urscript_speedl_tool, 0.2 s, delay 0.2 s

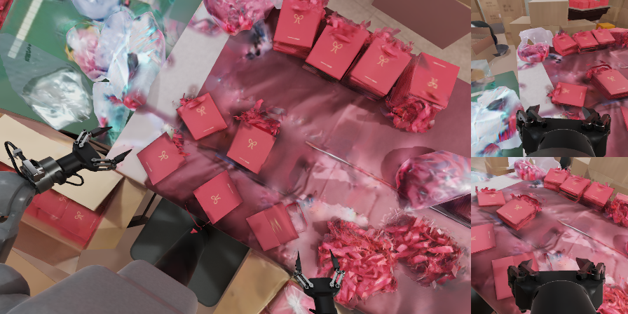R 231 769 -208, 4 67 74, 98 -17 10, 89. L -334 733 120, 60 59 55, 67 1 -74, 89. Camera 951, 0 100 9, 100 0 0

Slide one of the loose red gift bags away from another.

speedl(in_tool([-0.011, -0.006, 0.063, 0.32, -0.12, -0.59]), a=5) # right
rq_move(0) # right
speedl(in_tool([0.000, 0.000, 0.000, 0.00, 0.00, 0.00]), a=5) # left
rq_move(0) # left
